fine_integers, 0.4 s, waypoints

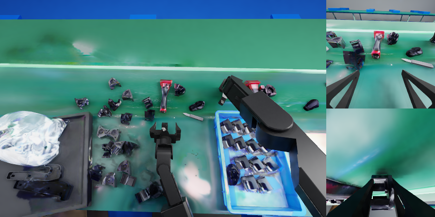R 659 -143 24, 28 -20 -94, 56 83 -1, 39. L 442 215 60, 93 -3 -36, -2 -100 2, 99. Camera 172 210 809, 43 2 -90, 2 -100 -2
65930,-14280,2408,8169,26817,-1609,3854,44174,21451,5952,25697,-110,17553,9932

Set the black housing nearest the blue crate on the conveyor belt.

65724,-14028,2236,8332,26825,-1545,3485,44174,21450,5952,25697,-111,17553,9932
